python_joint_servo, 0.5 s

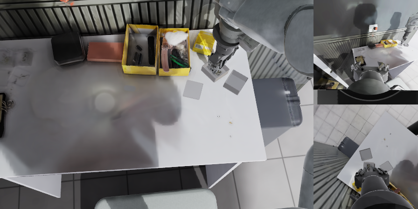R joints 59 81 -144 74 -57 39 29, 559 -223 23, 0 0 -100, -63 78 0, 27. L joints 133 -48 -112 -122 -52 35 49, 297 449 200, 75 -32 -58, -38 -93 2, 89. Camera 112 4 915, 36 -3 -93, -9 -100 0
right.servo_j([1.032, 1.418, -2.515, 1.298, -0.989, 0.685, 0.502])
right.gripper.move(0.027)
left.servo_j([2.330, -0.838, -1.955, -2.138, -0.911, 0.619, 0.856])
left.gripper.move(0.089)

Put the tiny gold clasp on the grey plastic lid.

right.servo_j([1.105, 1.414, -2.521, 1.354, -0.994, 0.697, 0.512])
right.gripper.move(0.026)
